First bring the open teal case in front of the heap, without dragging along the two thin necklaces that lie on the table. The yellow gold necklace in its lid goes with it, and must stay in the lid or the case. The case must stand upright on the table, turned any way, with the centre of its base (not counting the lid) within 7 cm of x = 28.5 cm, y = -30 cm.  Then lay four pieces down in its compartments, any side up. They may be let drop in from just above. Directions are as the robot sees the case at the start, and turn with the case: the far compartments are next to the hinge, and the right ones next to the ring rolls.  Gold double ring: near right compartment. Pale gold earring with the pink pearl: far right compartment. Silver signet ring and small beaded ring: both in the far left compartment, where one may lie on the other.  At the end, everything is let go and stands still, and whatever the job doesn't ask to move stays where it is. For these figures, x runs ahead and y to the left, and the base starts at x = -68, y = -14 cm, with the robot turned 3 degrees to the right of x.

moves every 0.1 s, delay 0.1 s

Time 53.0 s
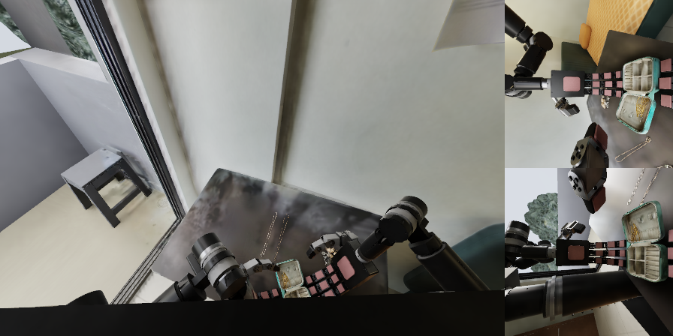C547 R550694312436550559480563425117e643650267 L523697303519544588440434546117e426650251 E500548

R504486501 L497486500500500501500 B505498500
R503479501 L499479500500499502500 B505498500
R502475502 L502474500500500502500 B505498500
R502473502 L503472500499500503500 B505498500
R501479501 L503478501e509490516 B505498500
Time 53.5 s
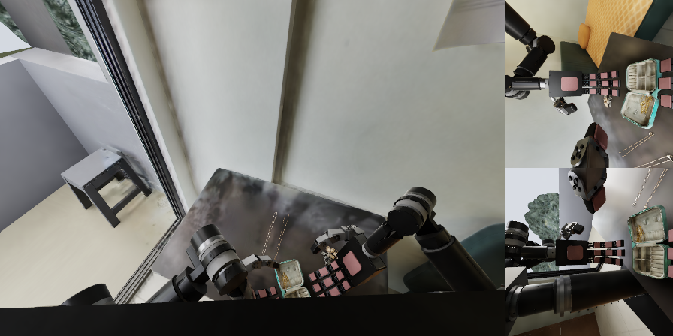C547 R552685312436550558480562425117e644649270 L522687302517546587443432547117e428648254 E500548

R500486501 L503485501e504493514 B505498500
R500493500 L500493501 B505498500
R500498500 B505498500
B505498500
B505498500
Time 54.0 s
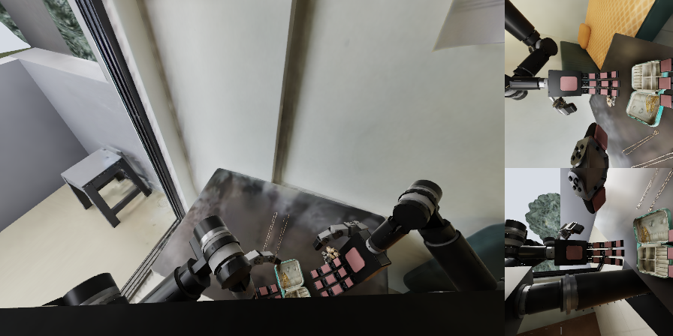C547 R552680313436550559480563425117e643647273 L523682303517546587443432547117e430646258 E500548

B505497495
B506495489
B506493483
B506492482
B506491478
B506490477
B506489476
B506489475
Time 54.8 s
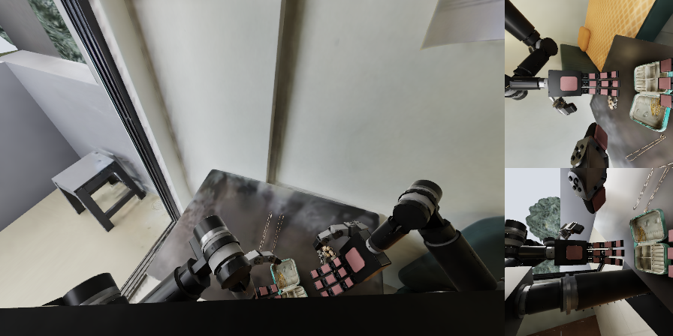C547 R552676315437550559479563425117e642644275 L522678306518546587444432547117e428642262 E500548

B505489475
B505489475
B505489475
B506489475
B506489475
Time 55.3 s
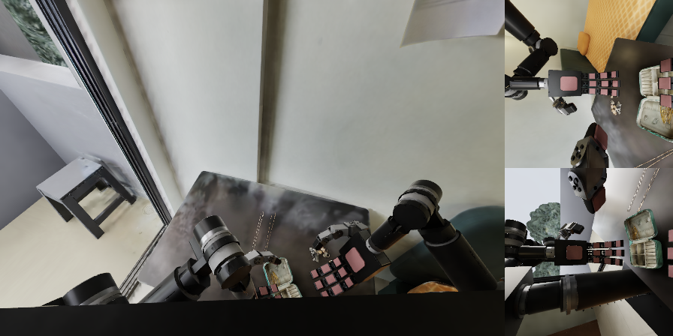C546 R551673317437550560479563425117e641641276 L522675308518546587444432547117e428639265 E500548

B506489475
B506489475
B506490475
B506490475
B506490475
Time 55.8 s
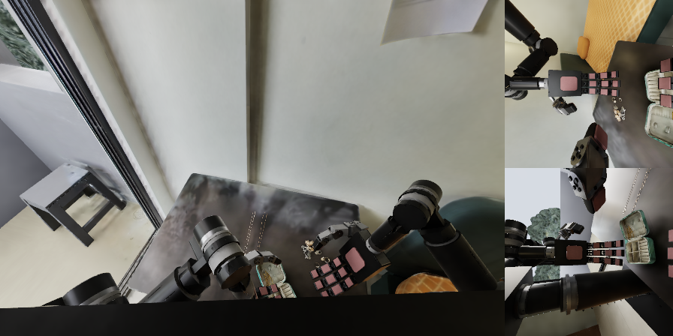C547 R554676317437550560479563425117e644644276 L524678307518546587444432548117e430642264 E500548

B506490475
B506489476
B506489476
B506489475
B506489475
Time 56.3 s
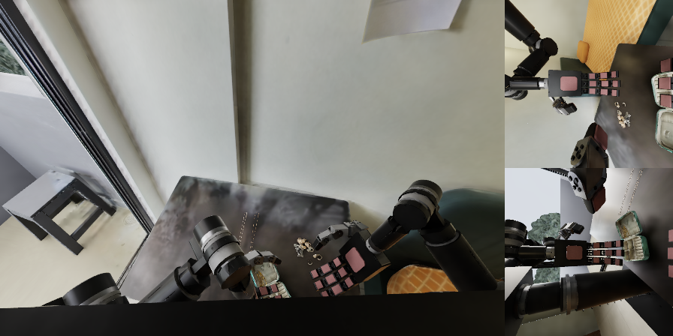C547 R553678314436550559480563425117e644646275 L524680304516546587443432547117e430645260 E500548

B506490475
B506490475
B506490475
B506490475
B506490475
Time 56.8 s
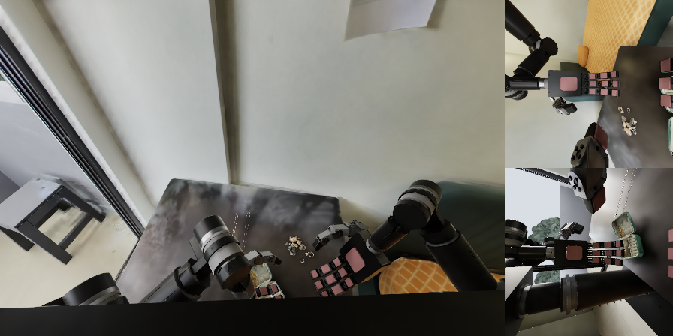C547 R555676316436550559479563425117e645644276 L525678307517546587444432547117e432642263 E500548

B506490475
B506490475
B506490475
B507490475
B507490475
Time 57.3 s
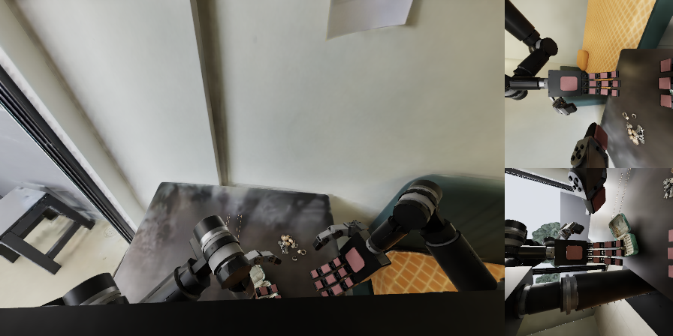C547 R554678315437550560478563425117e644646274 L524680306518546587444432548117e430644264 E500548

B507490475
B507490475
B506490475
B506490475
B506490475
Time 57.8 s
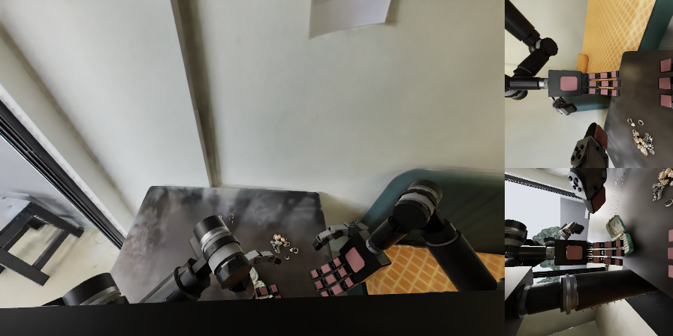C546 R554675318436550559480563425117e644643278 L524677308516546587443432547117e431642263 E500548

B507491476
B507491475
B507491475
B507491475
B507491475
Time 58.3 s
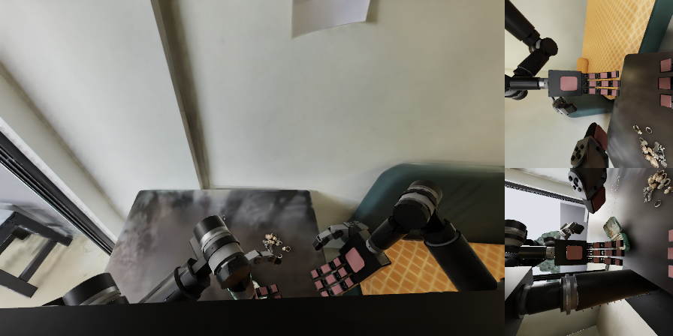C548 R552676316437550559479563425117e642644276 L522678306517546587444432547117e428642263 E500548

B507491475
B507491475
B507491475
B507490475
B507491475
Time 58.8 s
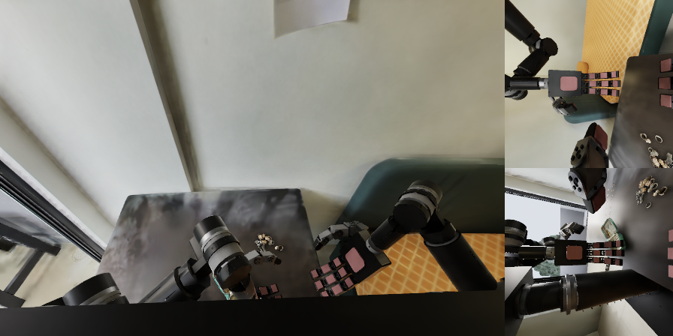C546 R552673317437550559479563425117e642641277 L522675308517546587444432547117e428639264 E500548

B507491475
B507491475
B507491475
B507491475
B507491475
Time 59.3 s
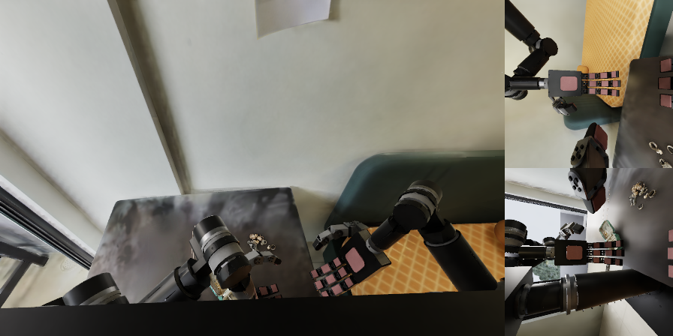C547 R552675316437550559479563425117e643643275 L523677307518546587444432547117e429642263 E500548

B507491475
B507491476
B507491476
B507491475
B507492475
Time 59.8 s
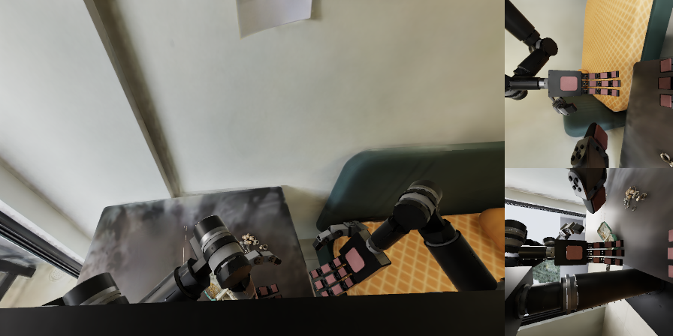C546 R551676317437550559479563425117e642644277 L522678308518546587444432547117e428643265 E500548

B507492475
B507492475
B507493481
B507495487
B506496492
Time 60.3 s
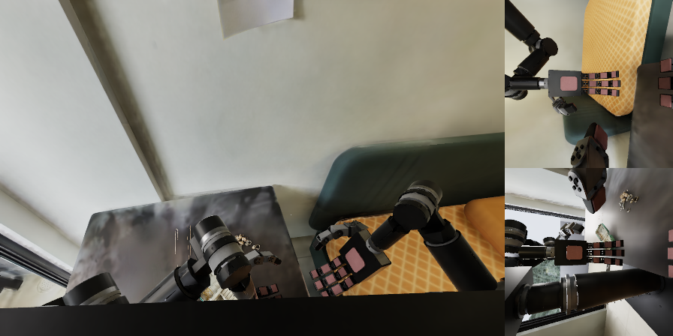C547 R554673317436550559480563425117e644641278 L524676308517546587443432547117e430640263 E500548

B506498495
B506498497
B506498498
B506498499
B506498499
B506499499
R496501505 L499502504500501501500 B506499500
R493501510 L497503508 B506499500
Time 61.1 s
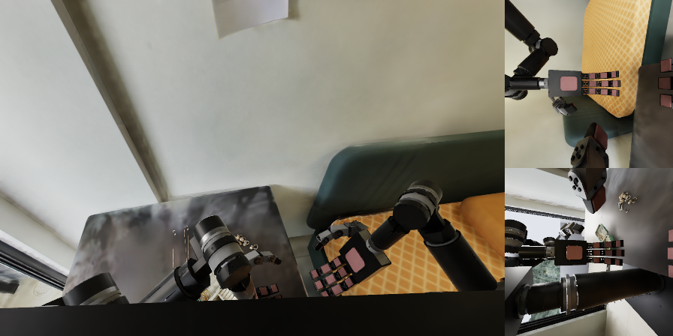C547 R553673318436550559480563425117e644641278 L524676308517546587444432547117e430640263 E500548

R494501507 L497501506 B506499500
R494501507501501500500 L497501505499501499500 B506499500
R492502510 L496502507e491500512 B506499500
R491502511501501500500 L495503510e491499514 B506499500
R491501511 L495503510500501500500 B506499500
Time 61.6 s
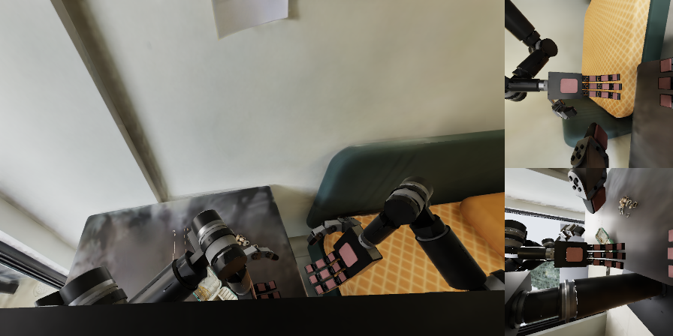C546 R549674322437549560478563426117e640641280 L522676311519547586444433549117e428639267 E500548

R491501510501501501500 L495503509499502499500 B506499500
R492501510 L496502508 B505499500
R492502510501501500500 L495502508 B505499500
R491502511 L496502508499501500500 B505499500
R491502511501501500500 L496503509e493498512 B505499500
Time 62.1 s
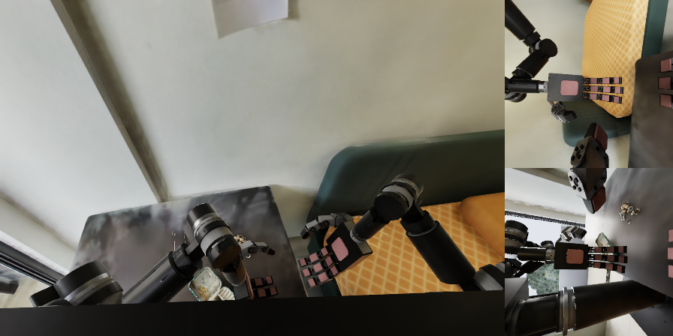C546 R545674328438548562477565427117e636640283 L520677316521548585445434551117e424639271 E500548

R492501511 L495503509499501500500e492498512 B505499500
R492501511500501501500 L495503509 B505499500
R491502511501502501500 L495502509499501499500 B505499500
R492502509 L496502508 B505499500
R492501509 L496502508 B505499500
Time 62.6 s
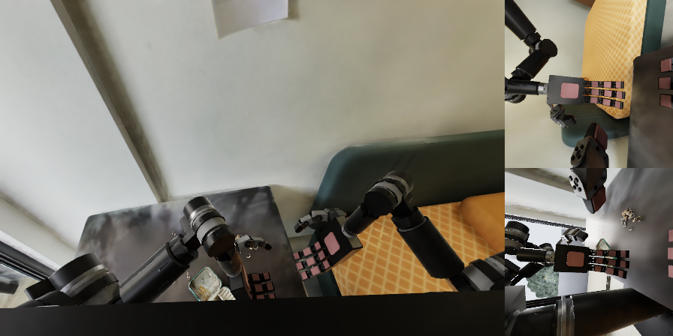C546 R540675333439546565474565429117e632640286 L517678320523549584445435553117e421638276 E500548

R492501511 L496502508499501500500 B505499500
R491502511501501500500 L495503509e492498510 B505499500
R491502511 L495503509500501499500 B505499500
R492502510501501500500 L495502509 B505499500
R492501511 L495503508499501500500 B505499500
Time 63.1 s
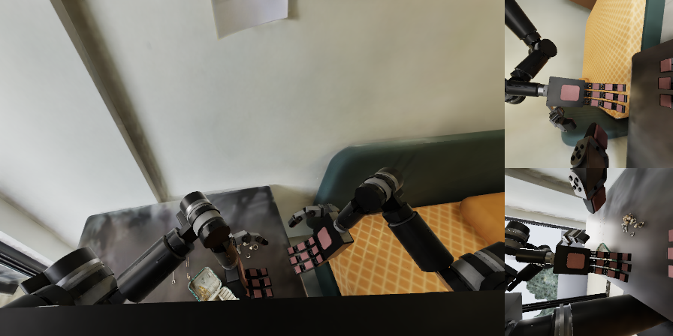C546 R536676339440545566473566430117e628639289 L515680324525549583446436554117e418637279 E500548

R492501509501501501500 L496502507 B505499500
R492502510 L496502508 B505499500
R492502510500501500500 L495502508499501499500 B505499500
R492501511501501500500 L495503508 B505499500
R491502511 L495503509 B505499500
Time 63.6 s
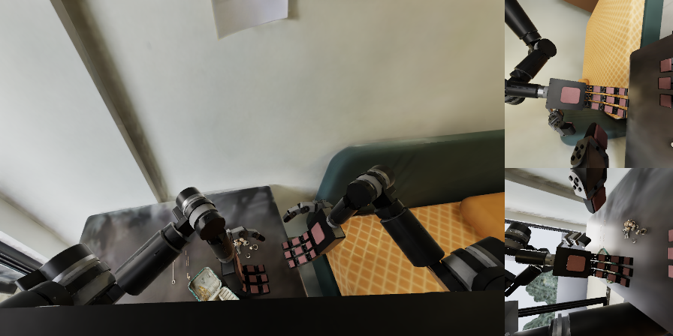C546 R531677344441544568471567431117e624638291 L512681328527550582446437557117e416637281 E500548

R491502511501501500500 L495502509499501500500e494496510 B505499500
R491501511 L495502508e493496510 B505499500
R493501509500501500500 L496502508 B505499500
R493502510501502500500 L496503507499501499500 B505499500
R492502511 L495503508 B505499500
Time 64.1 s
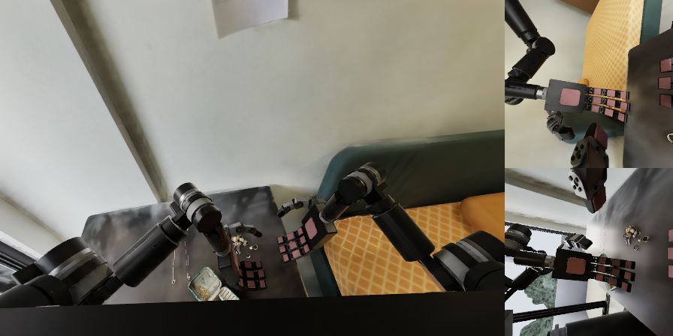C546 R527677350442543569470568433117e619637294 L510682332529551581447438558117e413635285 E500548

R491502511 L495503509499501500500 B505499500
R491501511501501501500 L495502508 B505499500
R492501511 L495502508 B505499500
R492502511 L495503508499501499500 B505499500
R493501510501501500500 L496502507 B505499500
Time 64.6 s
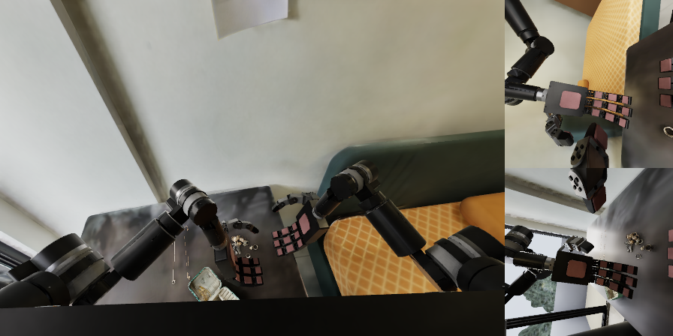C546 R522678356443541571468569435117e615635296 L507683336531552580447440560117e411634287 E500548

R493501509 L496502508 B505499500
R492502510 L496502508499501500500 B505499500
R491502511501501500500 L495503508 B505499500
R491502511 L495502508499501500500 B505499500
R492502511501501500500 L495502508 B505499500
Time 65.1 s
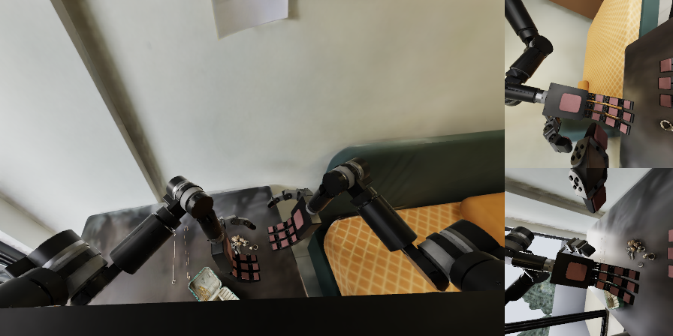C546 R518679361444540573467570436117e610633299 L505684340533553578448441562117e410633289 E500548

R492501511e487498501 L495502509499501499500 B505499500
R493501509500501500500e487499500 L495502507 B505499500
R492501509500502501500 L496502507 B505499500
R493501509 L496502506 B505499500
R494501507 L496502505499501500500 B505499500
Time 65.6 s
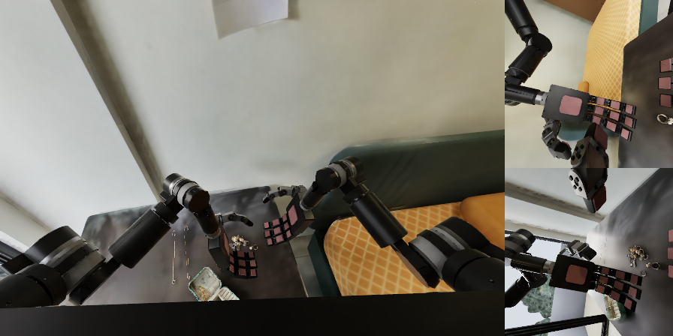C546 R514680366446539574465570438117e605632300 L503685344534554577449442563117e409632291 E500548

R495501507501500500500 L497502505 B505499500
R496501507 L497501505 B505499500
R496501506 L498501504 B505499500
R496501505501501500500 L498502504 B505499500
R496501504e492500498 L498501504499501500500 B505499500
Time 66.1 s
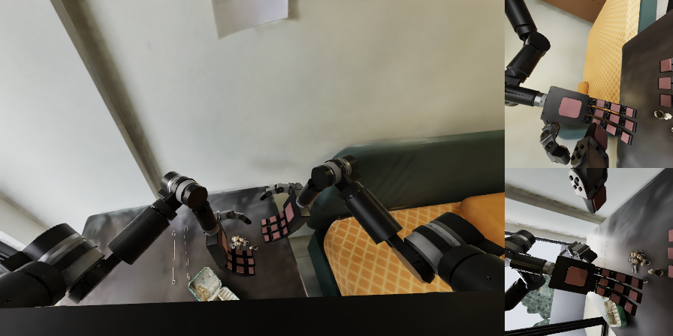C546 R512680370446538575465571439117e602630302 L501686346535555576449443564117e408631292 E500548

R497501504 L498501503 B505499500
R497500504 L498501503 B505499500
R497500503 L498501502 B505499500
R497501503 L499501502 B505499500
R498501502 L499501502 B505499500
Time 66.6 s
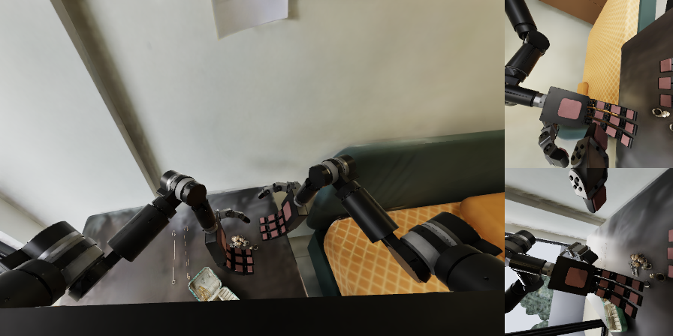C546 R510681372446538576464571439117e599629302 L500687348536555575450443565117e408630293 E500548

R499500502 B505499500
R499500502500501500500 L499500502 B505499500
R498501502e493502496 L499500502 B505499500
R498501502e493502496 L499501501500501499500 B505499500
R498500501 L499501501 B505499500
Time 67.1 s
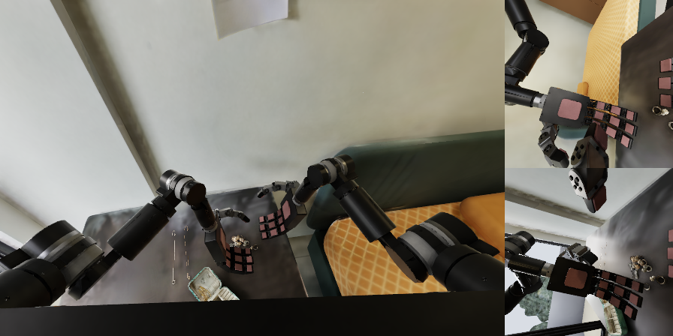C546 R509681373447538576464571440117e597629302 L500687348536555575450443565117e408630294 E500548

R499500502 L499501502 B505499500
R498500502 B505499500
R498500502 L499500501 B505499500
R499501502 L499500501 B505499500
R499501502 L499501502 B505499500
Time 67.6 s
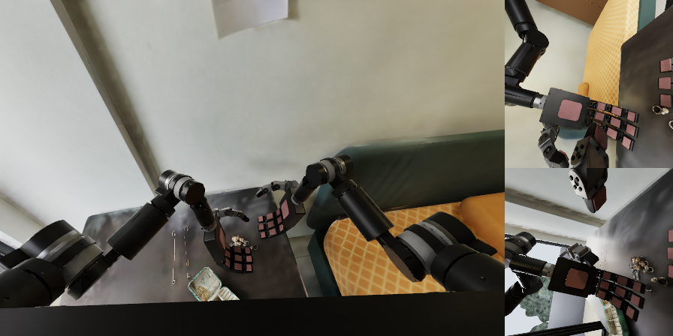C546 R508681374447538576464571440117e596628302 L499687349537555575450444566117e407630294 E500548

R498500502501501500500 L499501502 B505499500
R498500502e495502496 B505499500
B505499500
Le498497504 B505499500
Le498497504 B505499500
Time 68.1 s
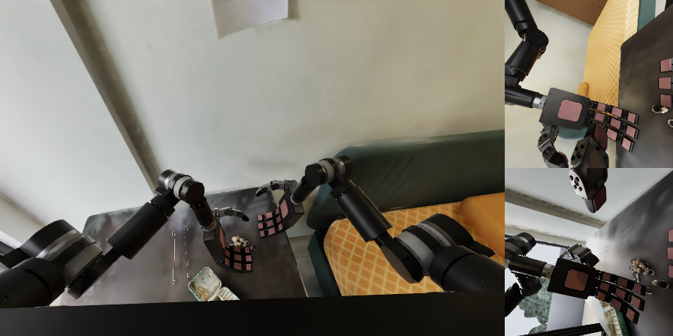C546 R508681375448537577463572441117e594628301 L499687349537555575450444566117e407629294 E500548

B505499500
B505499500
B505499500
B505499500
B505499500
